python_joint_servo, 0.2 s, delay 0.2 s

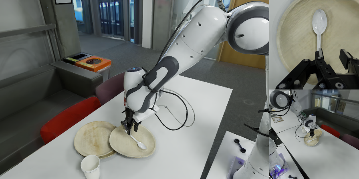R joints 13 19 -3 -128 9 148 12, 534 99 97, -2 5 -100, 17 98 4, 39. Camera 131 591 727, 53 -67 -51, -78 -62 0
arm.servo_j([0.234, 0.332, -0.060, -2.239, 0.155, 2.579, 0.217])
arm.gripper.move(0.039)

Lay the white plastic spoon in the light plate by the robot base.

arm.servo_j([0.244, 0.169, -0.080, -2.247, 0.090, 2.423, 0.272])
arm.gripper.move(0.087)
